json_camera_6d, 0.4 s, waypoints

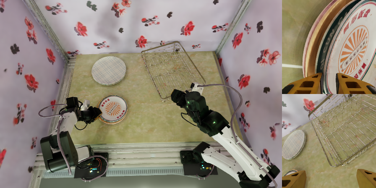R 196 0 798, -18 -50 85, 89 29 36, 59. L -251 124 986, 54 4 84, 63 -69 -37, 15. Camera 982, -2 -47 -88
{"right": {"position": [0.196, 0.000, 0.798], "rotation": [0.429, -0.817, -0.386, 0.885, 0.294, 0.361], "gripper": 0.059}, "left": {"position": [-0.251, 0.124, 0.986], "rotation": [-0.563, -0.725, 0.397, 0.626, -0.687, -0.368], "gripper": 0.015}}

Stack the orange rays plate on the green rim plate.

{"right": {"position": [0.196, -0.001, 0.799], "rotation": [0.429, -0.817, -0.385, 0.885, 0.295, 0.360], "gripper": 0.060}, "left": {"position": [-0.277, 0.135, 0.971], "rotation": [-0.565, -0.723, 0.398, 0.633, -0.689, -0.353], "gripper": 0.015}}
